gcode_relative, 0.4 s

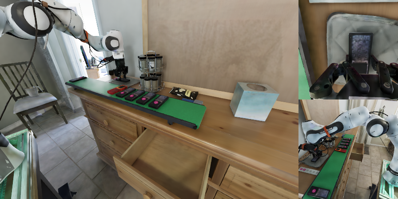R 717 233 38, -1 0 -100, 97 23 -1, 53. Camera 250 -611 335, 59 66 -47, 73 -68 -4

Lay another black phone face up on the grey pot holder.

G91 G1 X0.1 Y-0.2 Z0.6 A0.0 B0.0 C0.0 S12.9
